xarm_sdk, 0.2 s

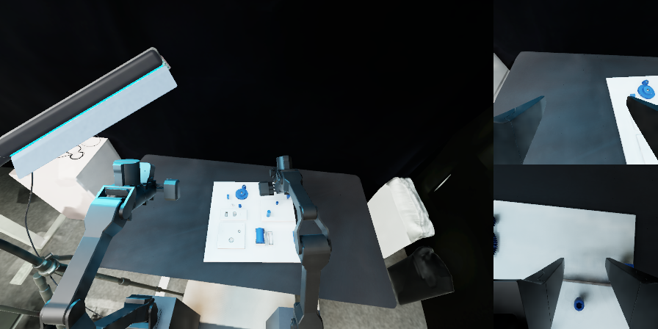R 511 -176 66, 44 8 -90, 19 -98 0, 43. L 352 253 287, 78 1 -63, 2 -100 0, 86. Camera -44 -67 861, 66 4 -75, 7 -100 1
right.set_servo_cartesian([510.5, -176.0, 66.5, 180.0, -26.3, 10.7])
right.set_gripper_position(421)
left.set_servo_cartesian([352.0, 253.2, 287.4, 179.8, -51.3, 1.1])
left.set_gripper_position(849)

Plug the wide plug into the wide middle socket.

right.set_servo_cartesian([511.1, -189.5, 65.2, 179.9, -26.3, 9.6])
right.set_gripper_position(428)
left.set_servo_cartesian([352.1, 253.2, 287.4, 179.8, -51.3, 1.1])
left.set_gripper_position(850)
